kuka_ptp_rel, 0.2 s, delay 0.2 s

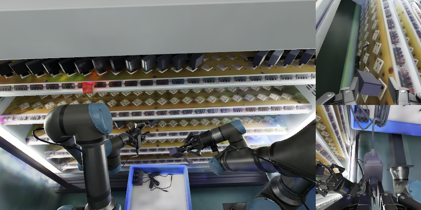R joints -61 -100 -146 12 145 131, 310 -115 155, -12 86 -49, -99 -14 0, 14. L joints -89 -129 -140 58 45 90, 495 76 86, 61 -70 -37, -52 0 -85, 54. Camera -81 10 948, 67 0 -74, -3 -100 -2

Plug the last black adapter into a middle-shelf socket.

R: GRIP(0.3)
L: PTP_REL {A1 -2.46, A2 6.51, A3 -2.22, A4 -10.50, A5 -3.18, A6 -8.46}
L: GRIP(53.8)
